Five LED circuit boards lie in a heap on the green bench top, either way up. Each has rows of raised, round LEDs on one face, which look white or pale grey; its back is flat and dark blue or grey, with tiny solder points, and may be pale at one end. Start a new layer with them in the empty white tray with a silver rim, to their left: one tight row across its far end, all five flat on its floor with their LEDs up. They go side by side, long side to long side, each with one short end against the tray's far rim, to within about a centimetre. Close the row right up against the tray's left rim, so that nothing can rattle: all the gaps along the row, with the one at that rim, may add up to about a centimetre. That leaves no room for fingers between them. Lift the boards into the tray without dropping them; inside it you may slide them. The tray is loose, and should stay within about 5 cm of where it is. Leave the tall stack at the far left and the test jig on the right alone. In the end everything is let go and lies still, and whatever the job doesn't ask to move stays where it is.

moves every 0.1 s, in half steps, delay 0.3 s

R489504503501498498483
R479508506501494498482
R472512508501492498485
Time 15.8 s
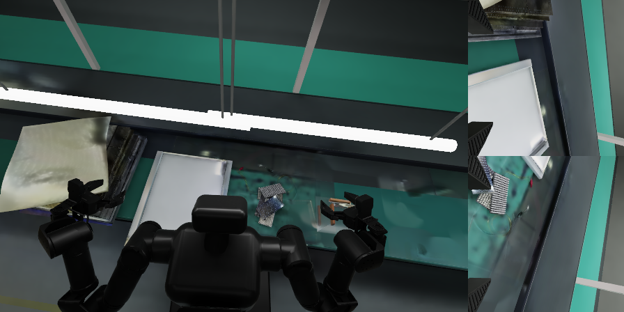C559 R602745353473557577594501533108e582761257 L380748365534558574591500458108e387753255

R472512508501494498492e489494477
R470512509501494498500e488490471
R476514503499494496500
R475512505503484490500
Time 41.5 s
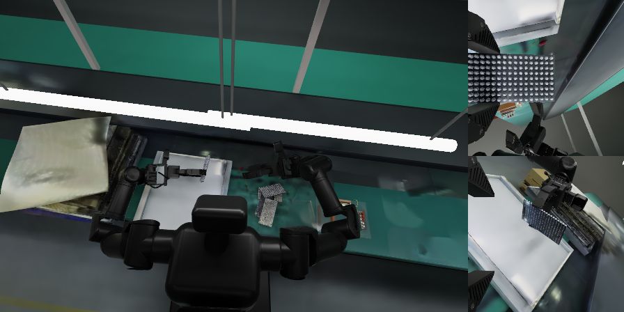C559 R513771390411546506537563569095e603742315 L469778393594531511533411468068e381756314

R516512497512488483500 L478512510500496519490
R516510495511486485500 L477510511500496519490
R516510495509486484500 L477512511498498518490
R516512495510486482500 L475512511498498518490e482470511
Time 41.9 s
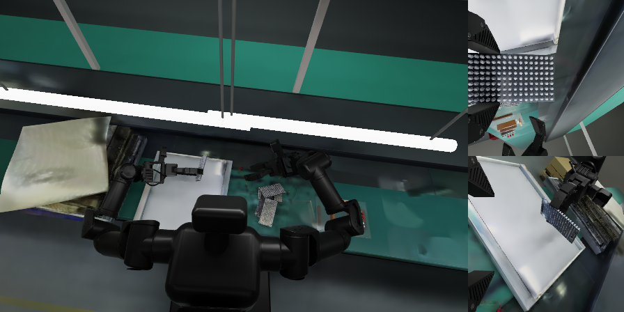C559 R516773390417556503538552577095e605738316 L463781396589544515546417469068e376751315

R516512497510484482500 L473512512500496519490e479468508
R516512497509484484500 L473514512500496519490
R516512497509484484500 L477514511501496517490
R518512495509484484500 L477512513500496519490
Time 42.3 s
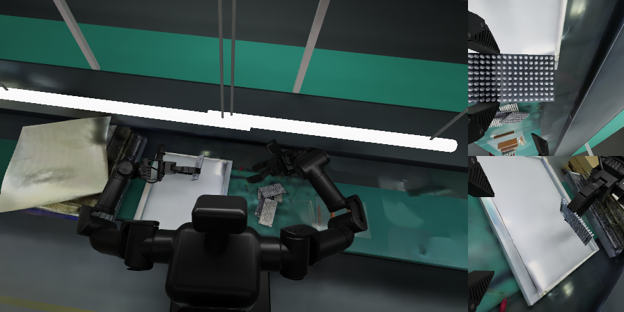C559 R519776389424565499535542584095e607734318 L458783398582555516557424471068e374747317

R516510495509484484500 L475512513500496519490
R518512495508484484500 L475510513500496519490e488474511
R516512495508484484500 L473514512500496519490e488474511
R516512497508484484500 L475514513500496519490
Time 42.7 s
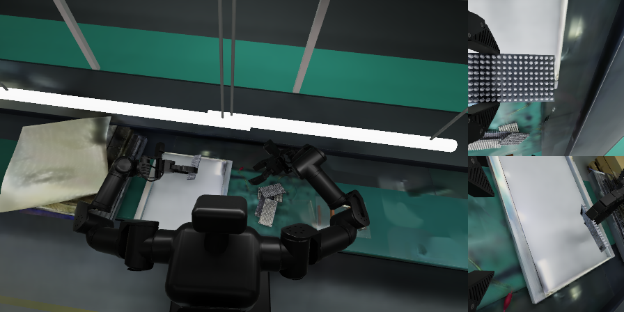C559 R522778388432573496529532590095e607730320 L453786400573566518568432472068e372743319

R516510497507482485500 L477512511498496518490
R518510497507482485500 L475512513498496518490
R520512496506484483500 L473512512500496519490
R518512495505482485500 L475512513500496519490
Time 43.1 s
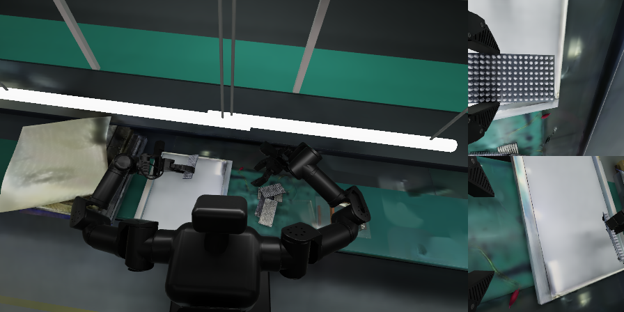C559 R525780387441580493521524595095e608727322 L448789402563575520577442474068e370739321

R516510497505482485500 L475512513500496519490
R518512497505482485500 L475512513500496519490
R516510497505482485500 L475512511498498518490
R516512495504480487500 L475512511499498516490e499484515
